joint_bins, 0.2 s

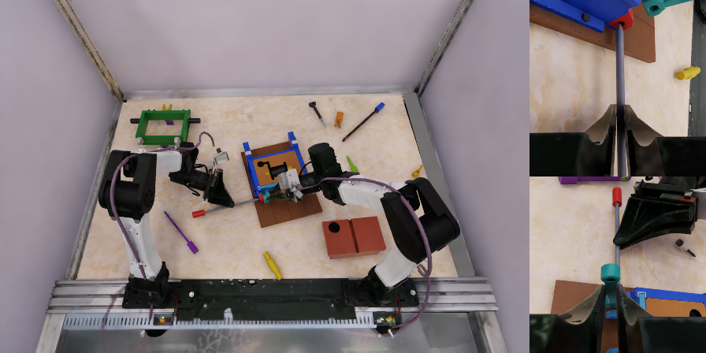R joints 29 93 44 11 -66 -57, 251 -5 114, -15 96 -24, 91 23 35, 10. L joints -8 116 63 -42 68 44, 270 114 35, -16 -91 -38, -66 -19 72, 8. Camera -159 -17 945, 49 3 -87, 0 -100 -3

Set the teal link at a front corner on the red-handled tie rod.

128 128 128 128 128 128 0 127 127 127 132 128 124 0
